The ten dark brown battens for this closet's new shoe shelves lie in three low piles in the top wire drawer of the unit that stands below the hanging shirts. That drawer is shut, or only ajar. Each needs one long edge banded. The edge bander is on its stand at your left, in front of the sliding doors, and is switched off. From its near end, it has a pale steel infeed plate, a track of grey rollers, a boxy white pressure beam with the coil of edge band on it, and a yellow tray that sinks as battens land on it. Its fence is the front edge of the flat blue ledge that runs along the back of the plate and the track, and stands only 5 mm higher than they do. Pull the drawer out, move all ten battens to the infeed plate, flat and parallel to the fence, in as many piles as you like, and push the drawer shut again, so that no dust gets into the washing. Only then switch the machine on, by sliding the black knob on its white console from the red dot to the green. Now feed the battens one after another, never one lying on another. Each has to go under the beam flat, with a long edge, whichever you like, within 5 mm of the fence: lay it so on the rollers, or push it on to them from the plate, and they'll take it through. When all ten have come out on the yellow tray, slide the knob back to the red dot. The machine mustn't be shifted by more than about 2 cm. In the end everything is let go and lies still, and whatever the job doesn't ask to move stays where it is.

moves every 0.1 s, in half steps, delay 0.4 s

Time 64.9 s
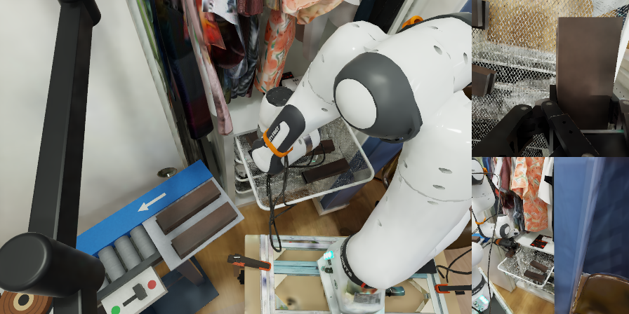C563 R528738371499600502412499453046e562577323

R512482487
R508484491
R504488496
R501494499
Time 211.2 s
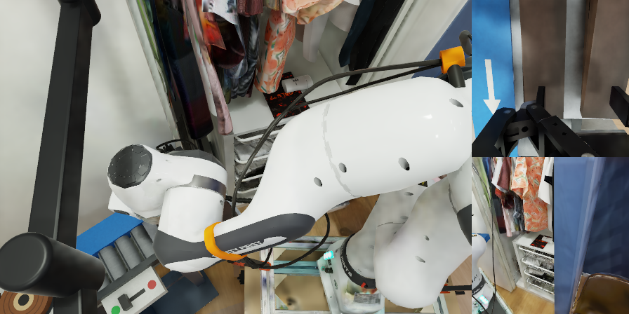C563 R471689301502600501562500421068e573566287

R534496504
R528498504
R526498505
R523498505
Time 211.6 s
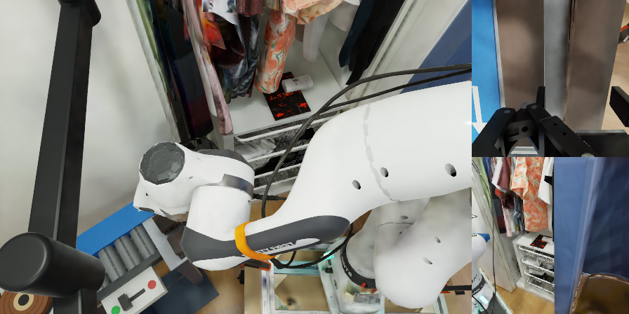C563 R479689302502600502562500422068e581565285

R521496506
R520496505
R516496504
R511496502
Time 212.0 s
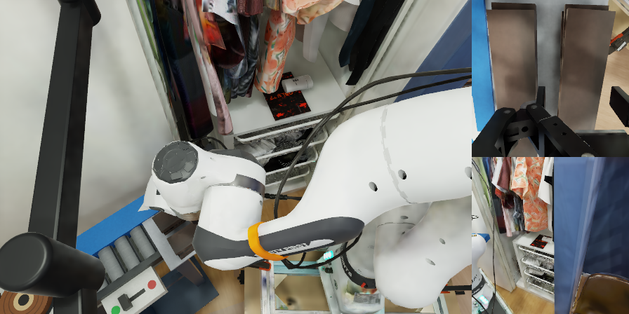C563 R484689302501600502562500422068e585565284

R506496503
R501496501
R501496501
R500496500
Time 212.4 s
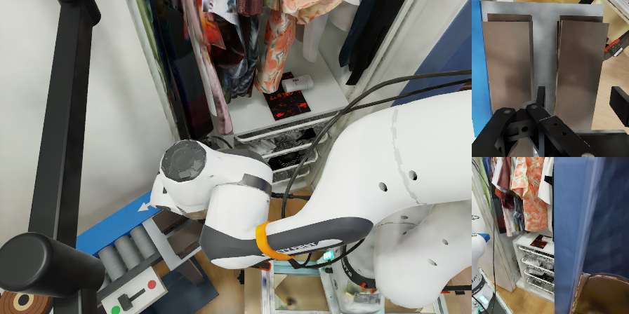C563 R486689303501600502562500422068e588565284

R501496501
hold
hold
hold
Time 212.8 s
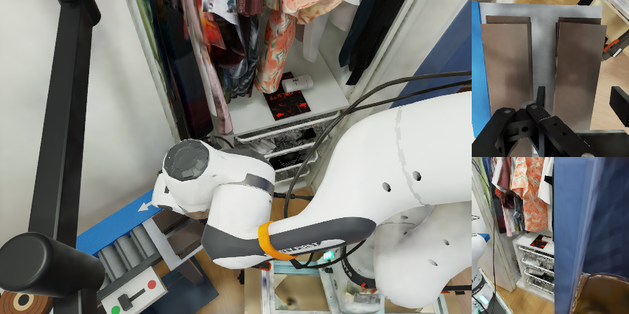C563 R486689303501600501562500421068e588565284

hold
hold
hold
hold
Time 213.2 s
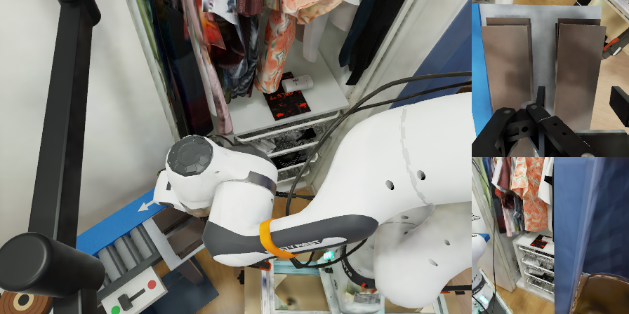C563 R487689303500600500561500421068e589565283

R496520496501506499500
R493538493501512499500
R493536493501512499500
R493530493500510497500
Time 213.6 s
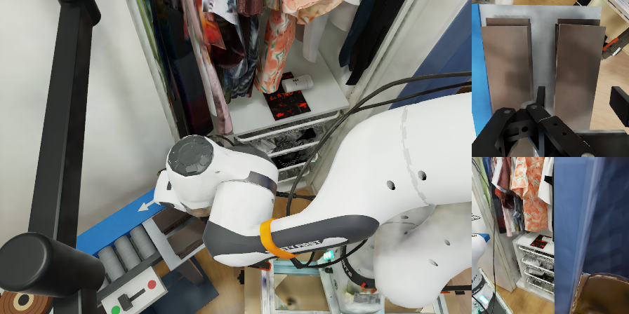C563 R487689303500600500561500421068e589565283

R493518496500508497500
R491510498501506499500
R491506498501506499500
R491504498501506499500
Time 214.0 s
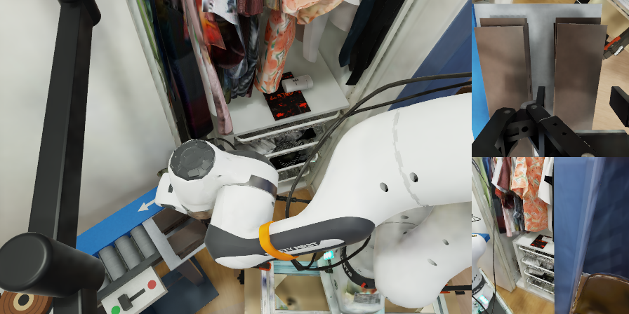C563 R487692303499600500560500420068e588565284

R493504499
R493504502501504499460
R493502502501502499460
R494500503500500500460
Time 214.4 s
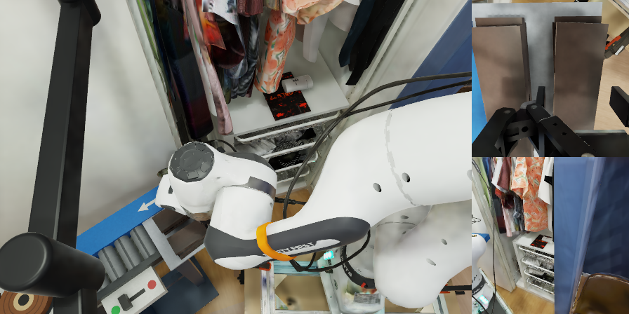C563 R486693302499600500558500419068e587565284

R496498504500500500460
R499498504500500500460
R500498503500498500460
R501498501501498499460
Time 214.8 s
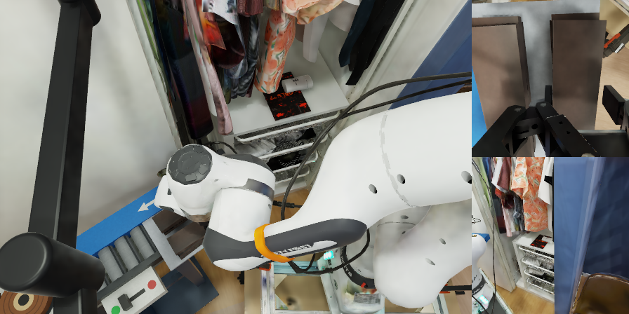C563 R486694302500600500557500418045e585565284

hold
hold
hold
hold
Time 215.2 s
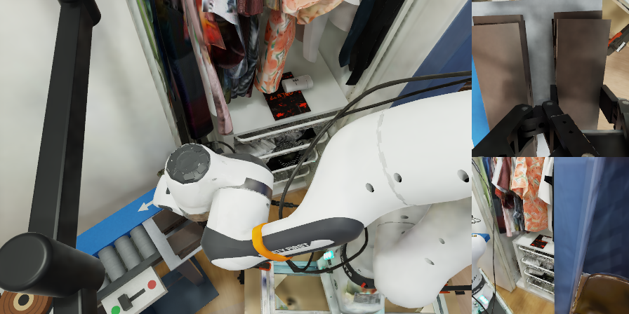C563 R485694302500600500557500418045e585565284

hold
hold
hold
hold
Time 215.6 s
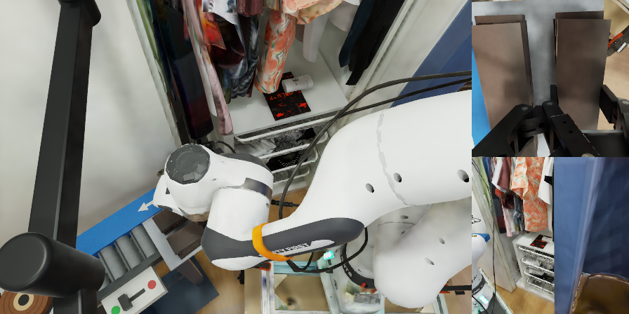C563 R485694303500600500557500418045e585565284

R503480497
R501462499
R501444499
R501432499
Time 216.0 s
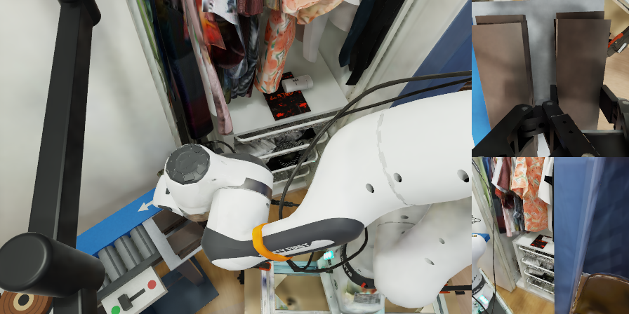C563 R485694303500600500557500418045e585565284

R504446498
R506464497
R507482495
R507492495
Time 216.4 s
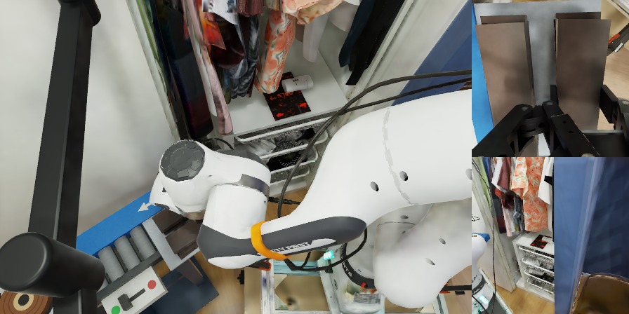C563 R485690303502600500557499418045e586565284

R507496495
R506498497
R506500497
R504500498
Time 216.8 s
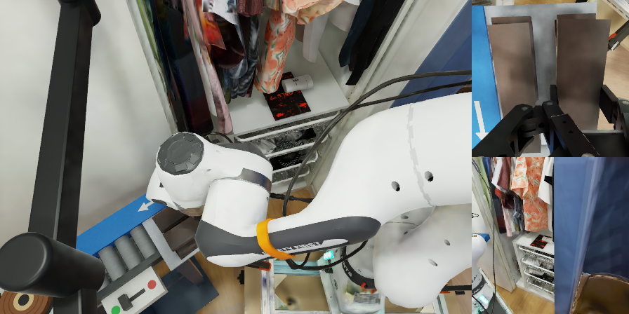C563 R485684303501600501557500418045e590565283

R504502498
hold
hold
hold
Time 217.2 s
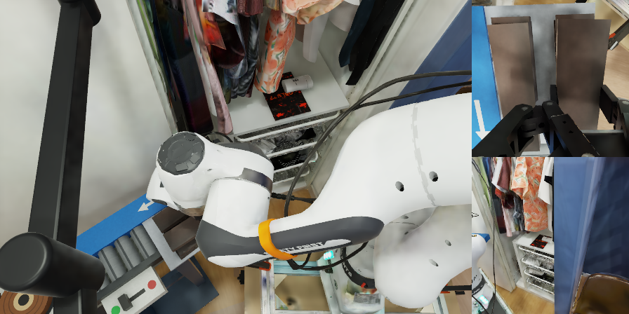C563 R485684303501600501557500418045e590565283

hold
hold
hold
hold
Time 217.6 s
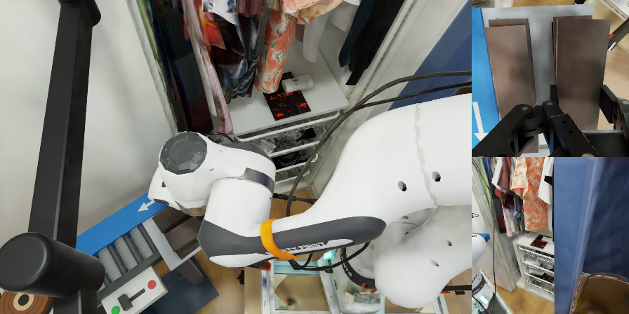C563 R486684302501600500557500418045e591565283

hold
hold
hold
R473500494
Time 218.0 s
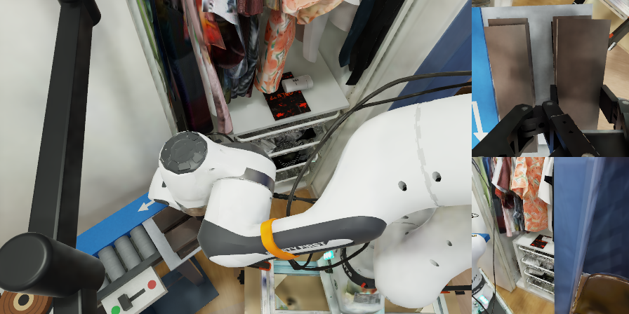C563 R486684302501600500557500418045e591565283

R450500486
R421500479
R400502473
R388508471500500500490
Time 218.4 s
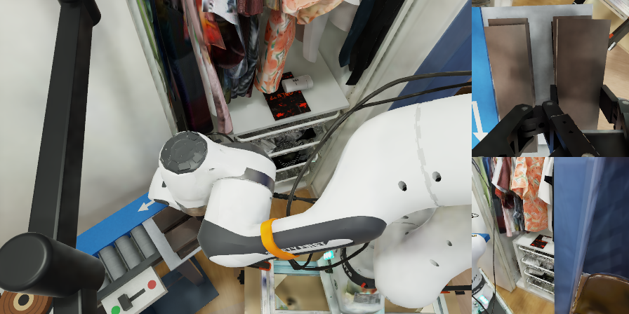C563 R486684302501600500557500418045e591565283

R381512470
R381514470
R381514472
R380512474
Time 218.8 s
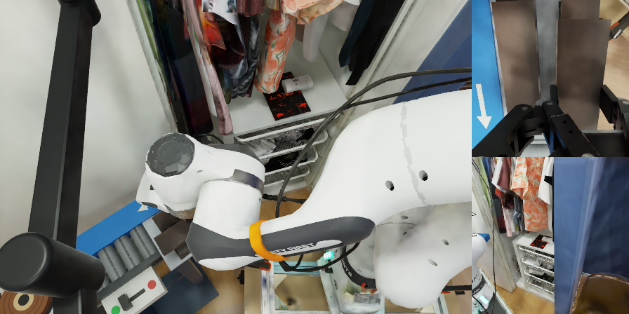C563 R477682300499600500559501420045e585565284

R381512475504502496490
R384510475504502496490
R387510475504502493490
R389510473504504493490
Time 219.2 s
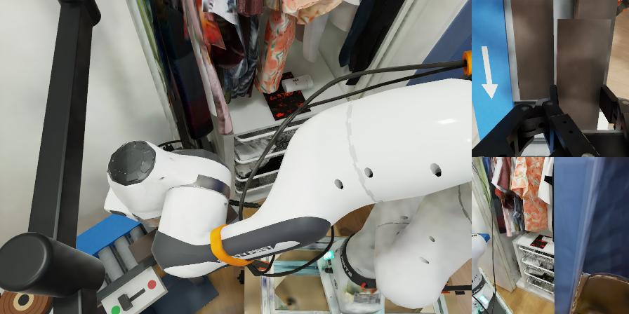C563 R462683295498600499560500420045e572566287

R390510475504504493490
R393516475504504493490
R394520476504504493490
R411542481504504493490
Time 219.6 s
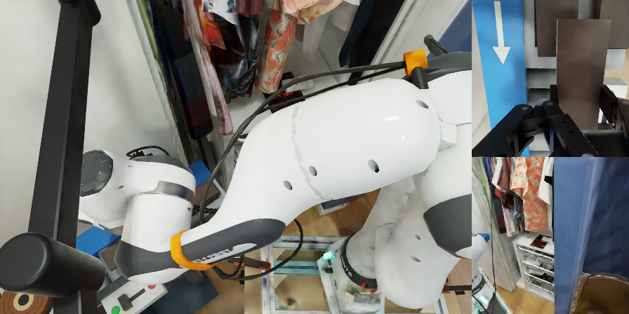C563 R448683291497600499561501421045e560569289

R427562485503504494490
R451556491503504494490
R467558497503506494490
R474552498504506498490
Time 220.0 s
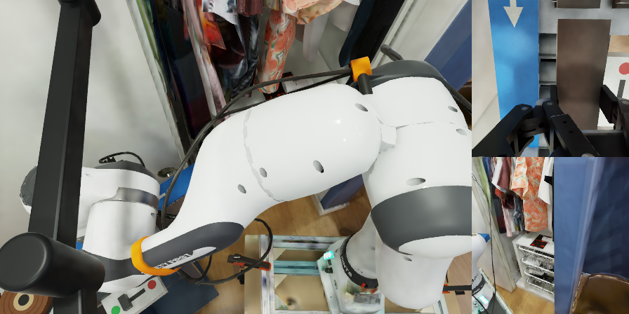C563 R436684288497600499562501421045e550573291

R477550498504506498490
R479540499506504500490
R480538498504504501490
R480534498504506501490
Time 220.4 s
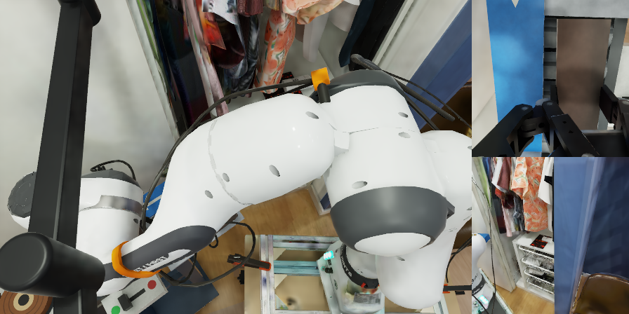C563 R431692287500600498562498422045e541578292

R482532499504506501490
R483532501504506501490
R484526499504504501490
R482524505504504501490
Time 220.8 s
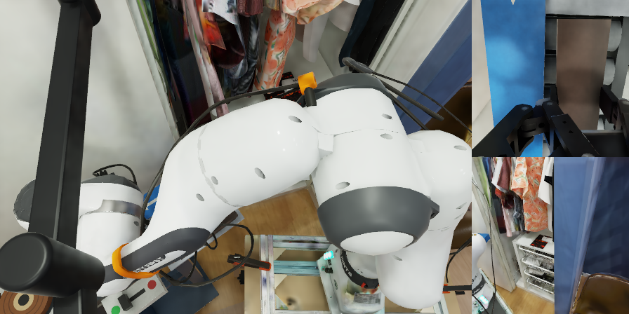C563 R430697287500600498562498422045e539579292

R481522509504504501490
R479520511504506501490
R479516511504506501490
R479514508504506501490
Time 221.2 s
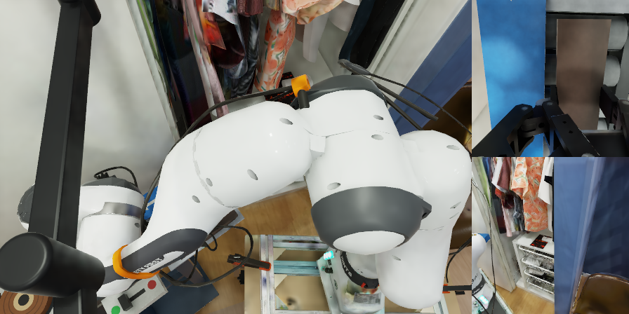C563 R430699286500600498562498422045e537580293

R480512506504504501490
R482512505504504501490
R482512505504504501490
R482512505504504501490
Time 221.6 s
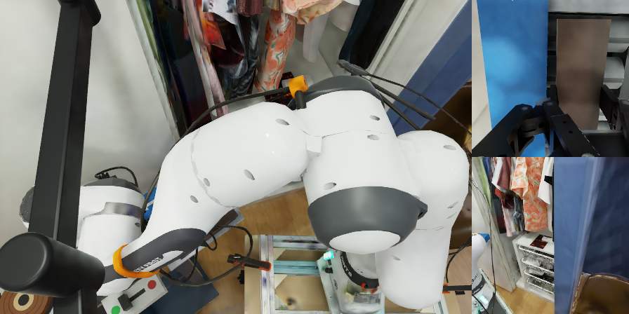C563 R430700287500600498562499422045e537581293

R485510502
R489508500
R493504496
R497500494
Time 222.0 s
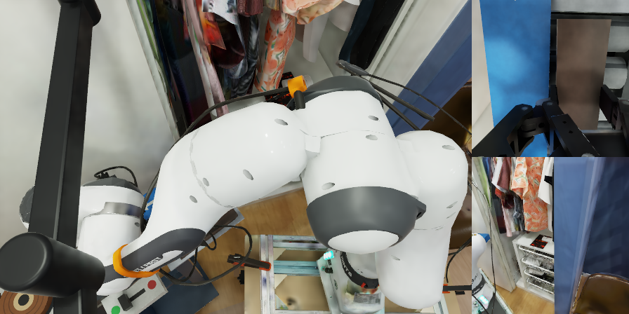C563 R429701288500600500562500421045e536581293

R500496497
R501496499
R504498501
R504498501
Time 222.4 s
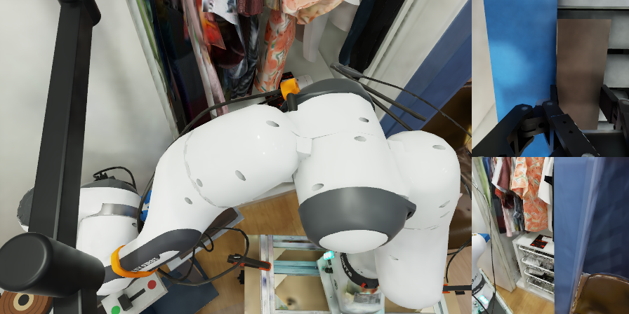C563 R427702288500600500560501420045e535583293

R504498501
R504498501
R504498501
R504498501
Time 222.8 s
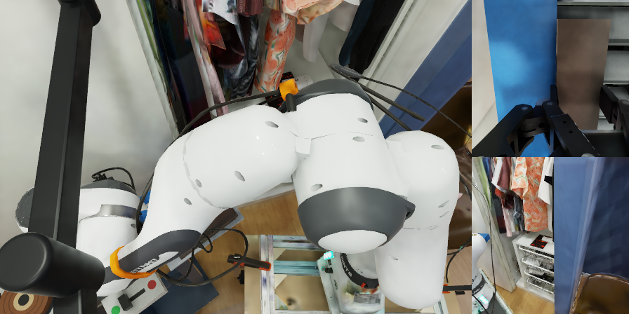C563 R427702288499600500561501420045e534583293

R504498501
R504498501
R504498501
R504498501
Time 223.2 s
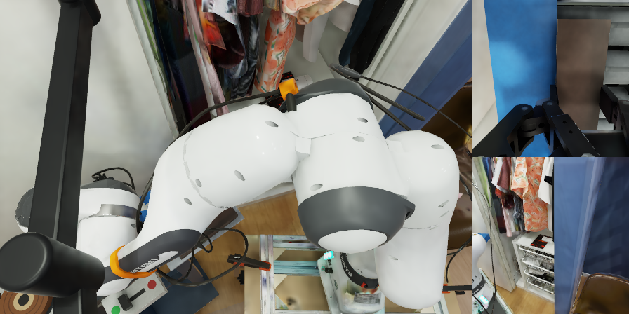C563 R427702288499600500561501420045e534583293

R504498501
R504498501
R504498501
R504498501500500497523
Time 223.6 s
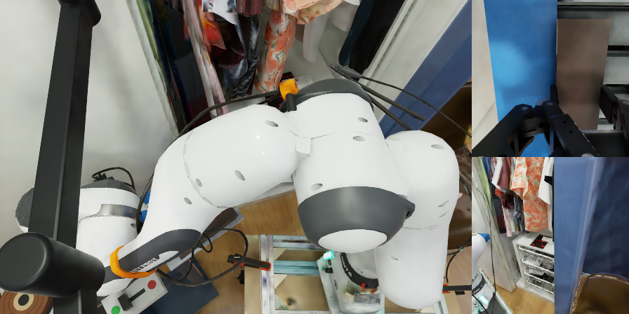C563 R427702288499600500561501420045e534583293

R504498501500500497523
R504498501500500497523
R504498498500500500516
R503500497500500500507
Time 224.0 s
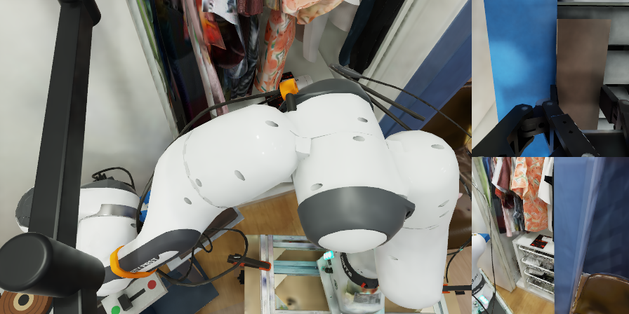C563 R427702288499600500560501420045e534583293

R503502497
R503504497
R503504497
R503504497
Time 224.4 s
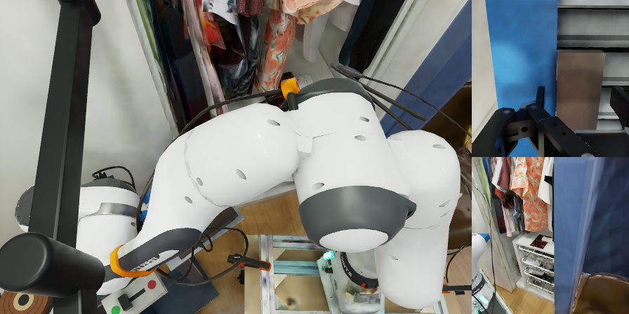C563 R427701288500600500560501420069e535582293

R501504499
hold
hold
hold
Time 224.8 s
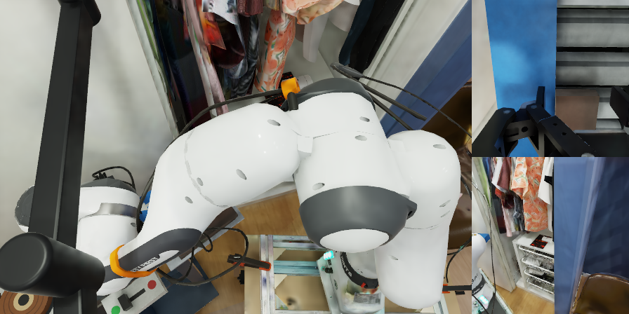C563 R427701288500600500560500420069e535582293

hold
R500478497
R501454496
R517434505
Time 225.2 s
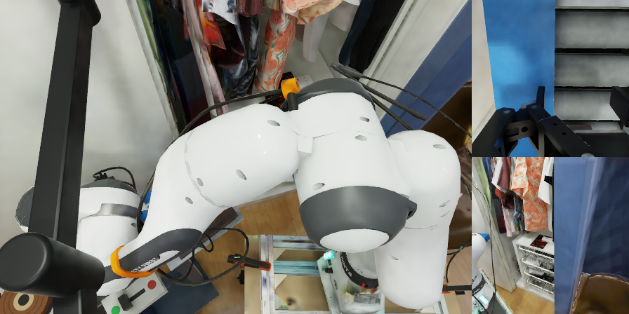C563 R428702288500600500560500420069e535582293

R536420517
R555424529
R572432537
R585454546
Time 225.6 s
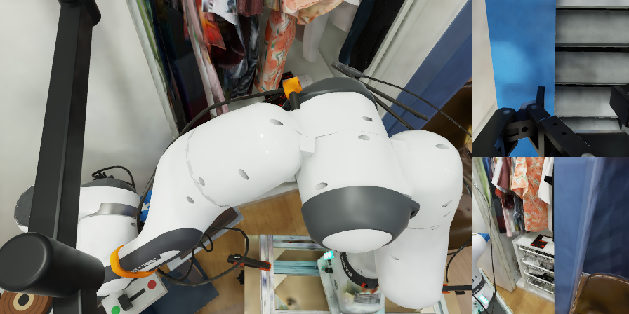C563 R428699288500600501560501420069e536581293

R594470548496496499500
R594482548496496499500
R594492548496496499500
R591498549496496502500
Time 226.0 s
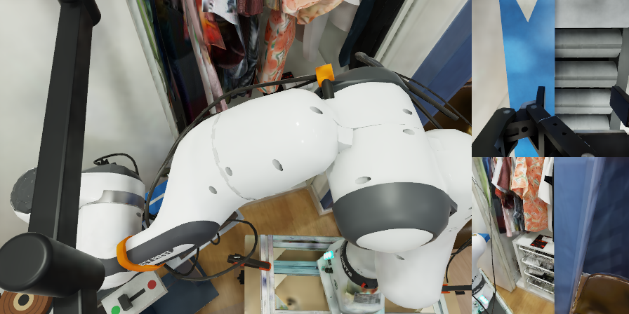C563 R434688293499600502559502419069e545575292

R586502549497496503500
R584504550497496506500
R584504550497496506500
R580504549496496507500
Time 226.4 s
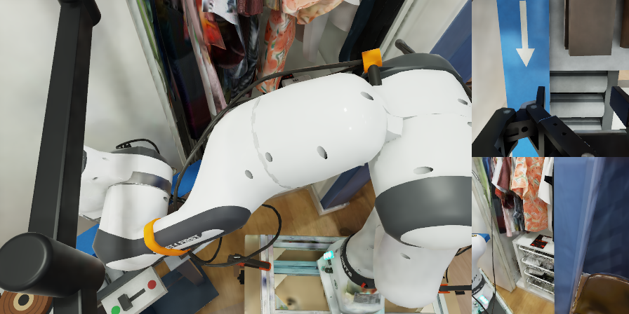C563 R446686300502600502559500420069e554571292

R573502545496496507500
R562500538496496507500
R549500532497496506500
R533498523497496506500
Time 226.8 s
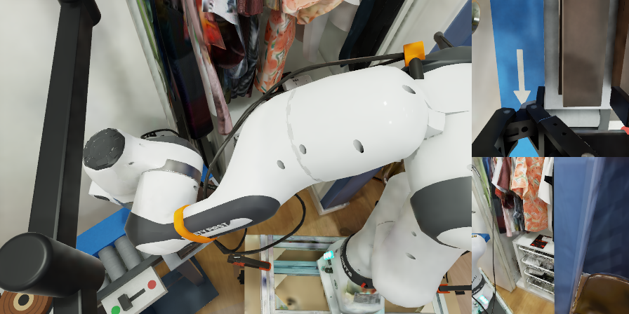C563 R459688307503600502560500420069e563568291

R525498517497496506500
R518498516496496507500
R515498516496496507500
R512498516496496507500
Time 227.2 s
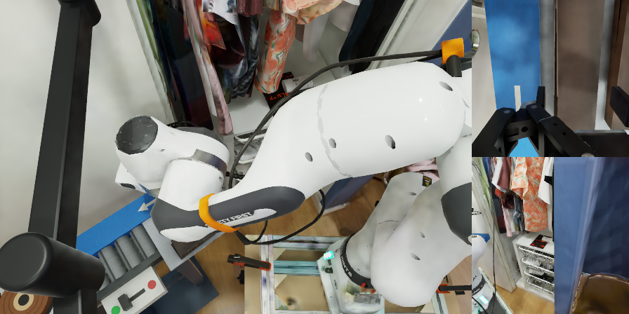C563 R469689313503600501560499420069e570566290

R511498515499496507500
R511498515499498507500
R511498515497498506500
R506496514497496506500
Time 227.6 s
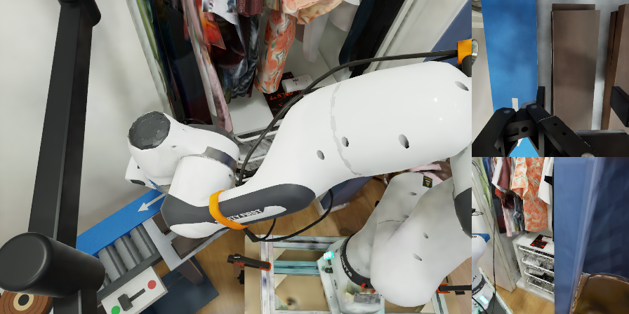C563 R473689315503600501560499420069e573566289

R500496511497496506500
R496496507497496506500
R493496505497498506500
R492496506497498506500
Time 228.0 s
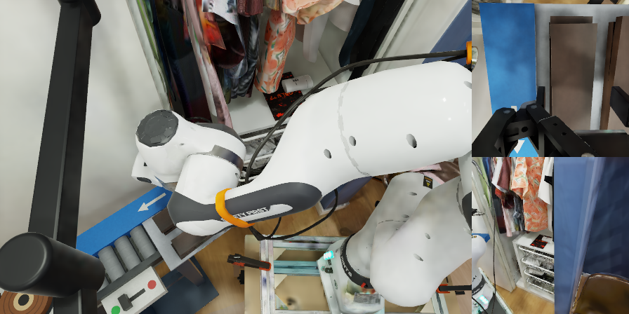C563 R476689317503600501560499420069e575565289

R492496506497498506500
R495496506497498506500
R497498503
hold
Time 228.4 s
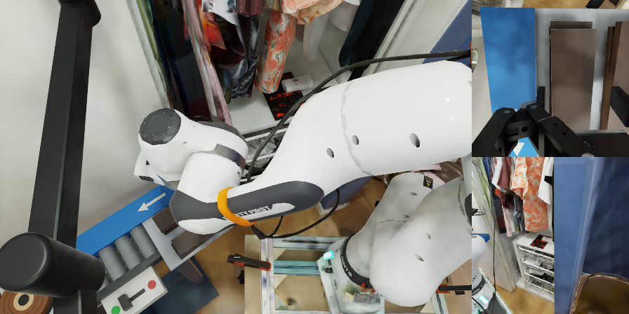C563 R476689317502600501561499420069e576565289

hold
hold
hold
hold
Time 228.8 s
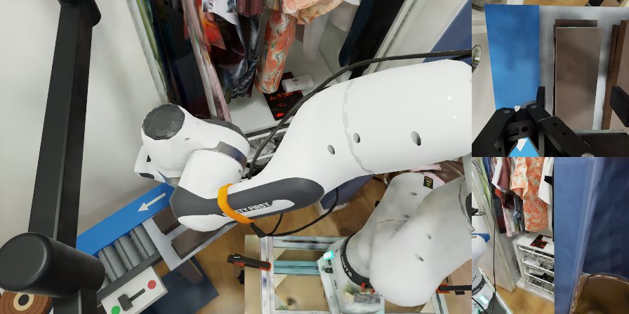C563 R476689318500600500561500421069e576565289

hold
hold
hold
R493518493
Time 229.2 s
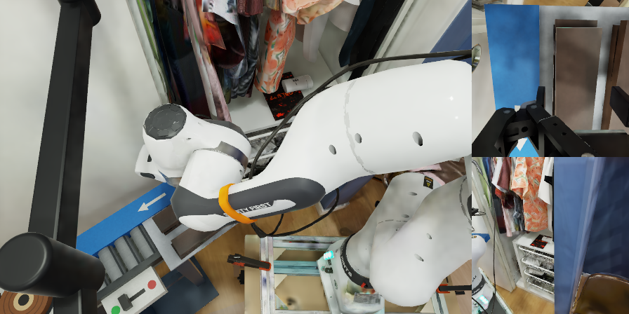C563 R476689318500600500561500421069e576565289

R488534489
R488536489
R490532491
R490520493
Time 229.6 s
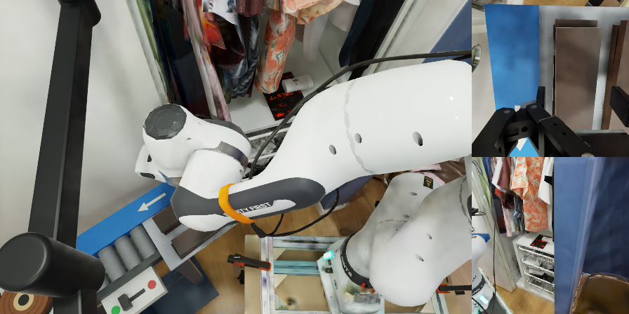C563 R476689318500600500561500421069e576565289

R490512493
R491508495
R491506495
R490506496
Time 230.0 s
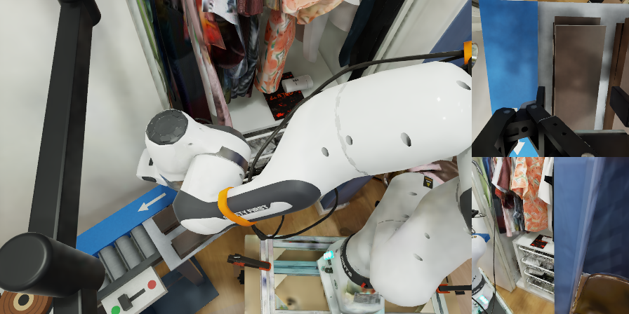C563 R475692317499600500562500421069e575565289

R491504498501500499460
R493502499501502499460
R493500502501502499460
R494498503501500499460
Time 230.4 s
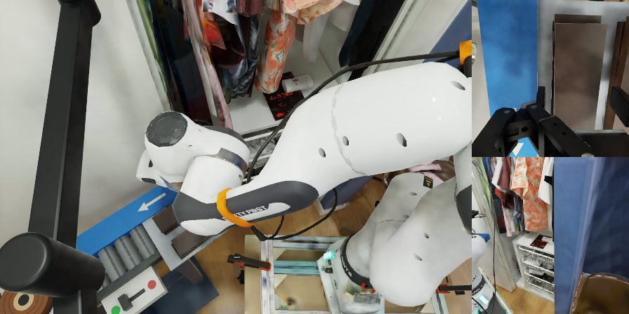C563 R475693317499600500562500422069e574566290

R499498504501500499460
R500498503501500499460
R502498504501500499460
R502498504
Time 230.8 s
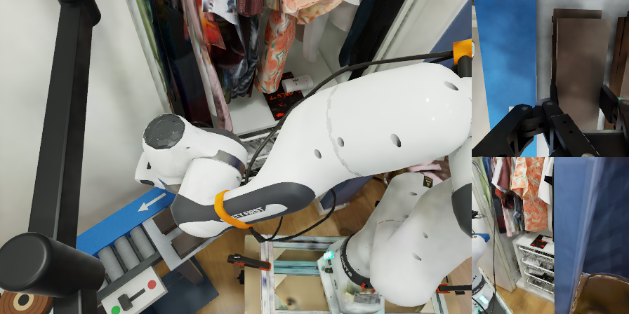C563 R474694316500600499562500421045e573566290

R503498503
R503498503
R504498501
R504498501
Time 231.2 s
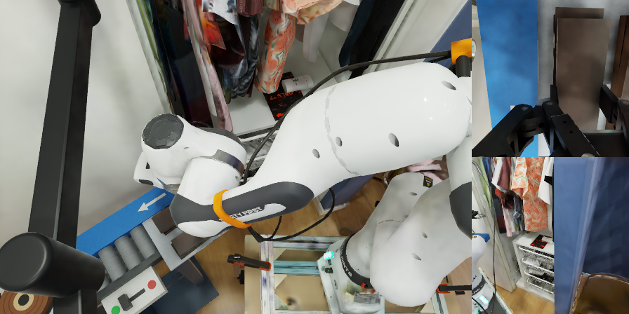C563 R474694316500600500562500421045e572566290

hold
hold
hold
R503484500
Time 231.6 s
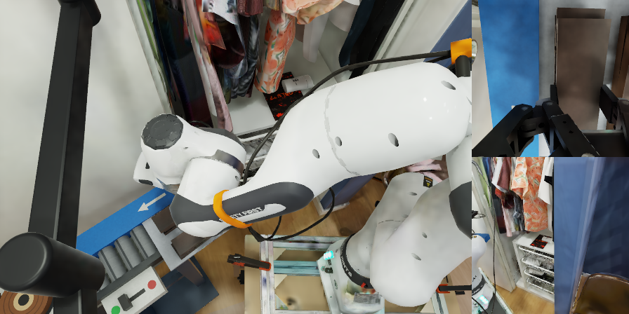C563 R474693317500600500562500421045e572566290

R503470500
R501454501
R501444501
R503454500
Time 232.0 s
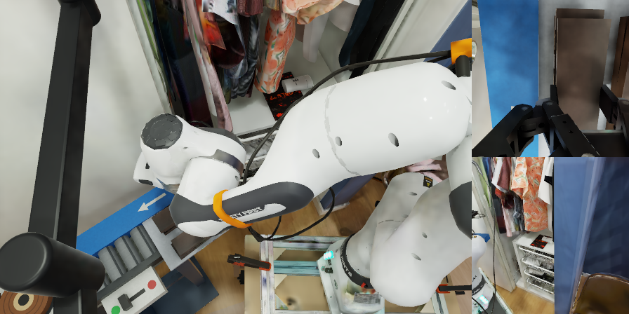C563 R474693317500600500562500421045e572566290

R504468498
R506484497
R504492496
R503496497
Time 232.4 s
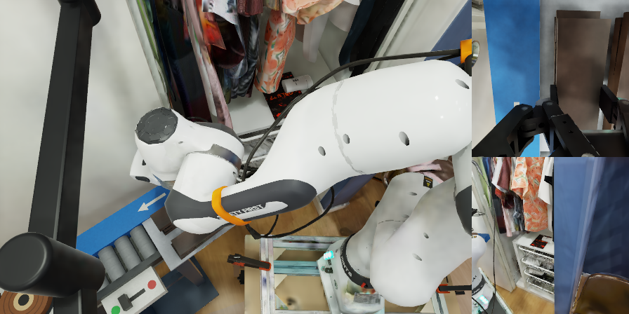C563 R474689317501600500562499421045e574566289

R503498497
R504498496
R504500496
R504500496
